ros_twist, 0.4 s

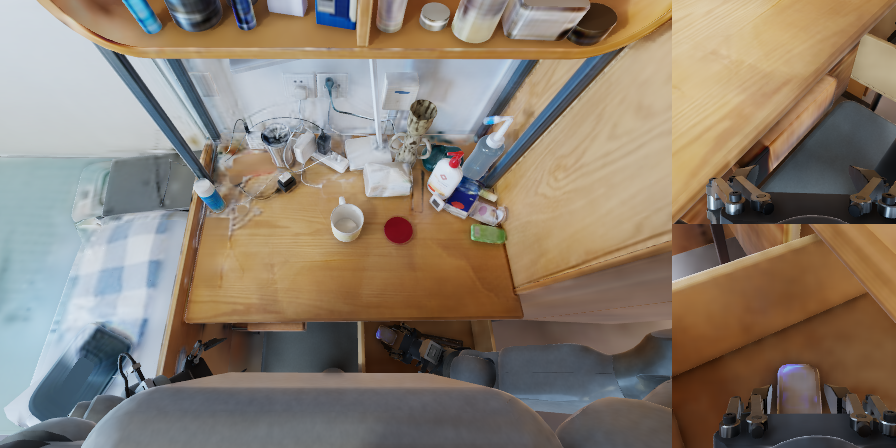R 156 -161 -141, 29 47 -84, 89 -45 5, 52. L 103 234 26, 41 -49 -77, -76 -64 0, 89. Camera 113 -7 834, 38 0 -93, 1 -100 0

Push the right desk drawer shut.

right_twist: {linear: {x: -0.006, y: -0.005, z: 0.018}, angular: {x: 0.00, y: -0.01, z: 0.00}}
right_gripper: {position: 0.055}
left_twist: {linear: {x: 0.000, y: 0.000, z: 0.000}, angular: {x: 0.00, y: 0.00, z: 0.00}}
left_gripper: {position: 0.089}
